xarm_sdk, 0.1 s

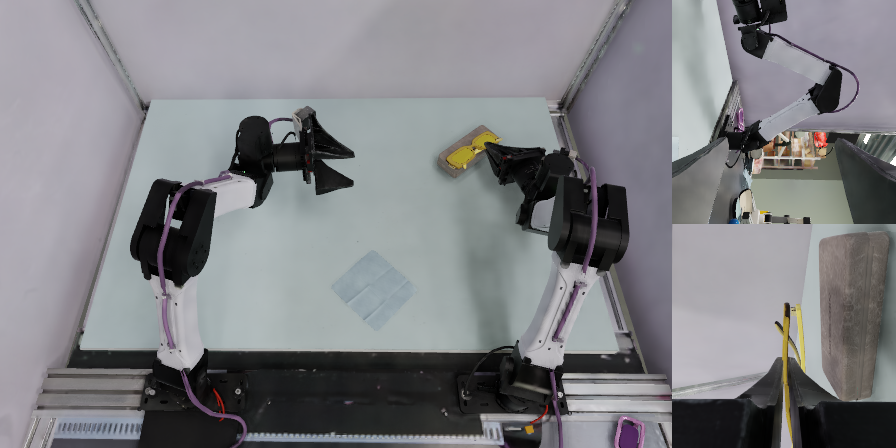R 540 -330 90, 96 24 -16, -17 -1 -99, 4. L 394 8 208, 9 -100 -1, 1 -1 100, 87. Camera -166 4 944, 50 3 -86, 1 -100 -2
right.set_servo_cartesian([539.5, -329.7, 89.6, -99.5, 1.8, -75.9])
right.set_gripper_position(40)
left.set_servo_cartesian([394.0, 8.4, 207.6, 90.6, 0.7, 5.4])
left.set_gripper_position(850)

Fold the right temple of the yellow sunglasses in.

right.set_servo_cartesian([542.5, -325.9, 89.7, -100.2, 1.3, -73.9])
right.set_gripper_position(0)
left.set_servo_cartesian([394.0, 8.4, 207.5, 90.6, 0.8, 5.4])
